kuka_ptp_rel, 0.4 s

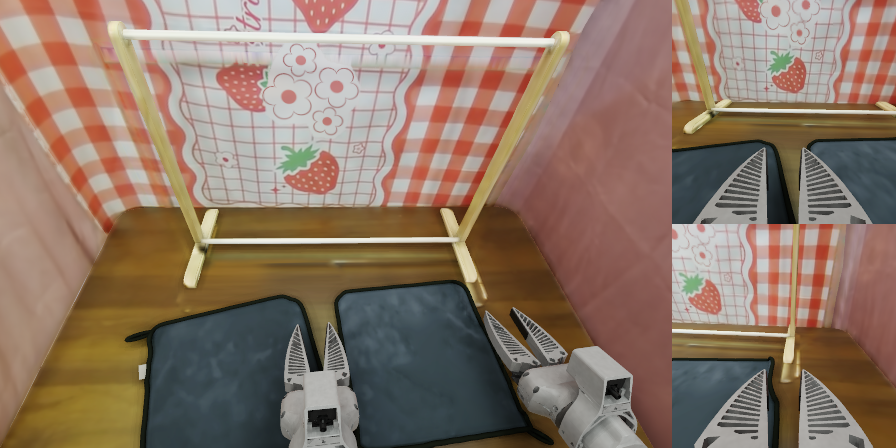R joints -91 -12 14 -118 11 -29 15, 446 -315 62, 93 11 -34, 12 -99 0, 43. L joints 87 -4 33 -113 1 28 38, 417 25 65, 93 8 -35, 8 -100 0, 43. Camera 173 18 609, 67 -5 -74, -2 -100 4

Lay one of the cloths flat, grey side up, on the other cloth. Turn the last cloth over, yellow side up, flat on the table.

R: PTP_REL {A1 -0.06, A2 0.23, A3 -0.43, A4 2.23, A5 -0.41, A6 2.35, A7 0.09}
R: GRIP(44.2)
L: PTP_REL {A1 -0.05, A2 -0.01, A3 -0.02, A4 3.56, A5 -0.05, A6 -3.49, A7 -0.01}
L: GRIP(44.1)
